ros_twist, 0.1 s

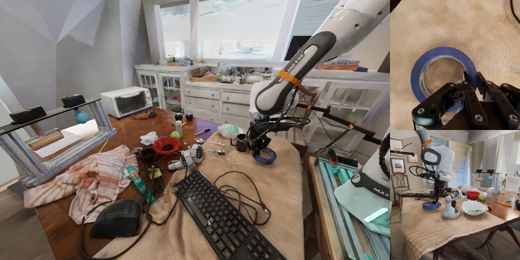R 371 -45 54, -16 20 -97, 79 61 0, 18. Camera 360 544 498, 46 -73 -51, -85 -52 -2

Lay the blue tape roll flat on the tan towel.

twist: {linear: {x: 0.003, y: 0.000, z: -0.023}, angular: {x: 0.00, y: 0.00, z: 0.00}}
gripper: {position: 0.000}
